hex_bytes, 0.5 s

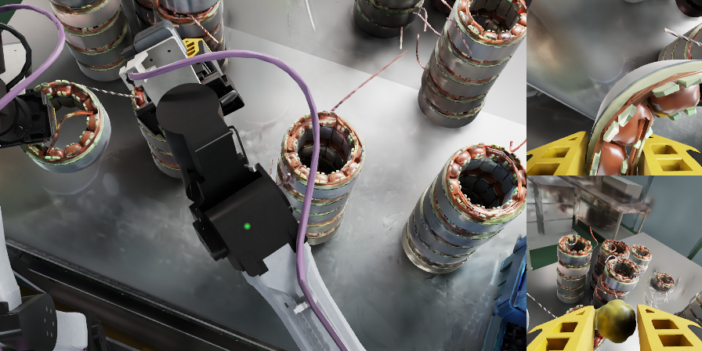R -101 625 408, -28 20 94, 89 -30 33, 25. L -321 781 398, -6 93 35, 99 1 16, 29. Camera 1100, 0 92 38, 100 0 0

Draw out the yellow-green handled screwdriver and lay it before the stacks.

7FE7FF8087FF7F57FBFFF800800800800800800FFF
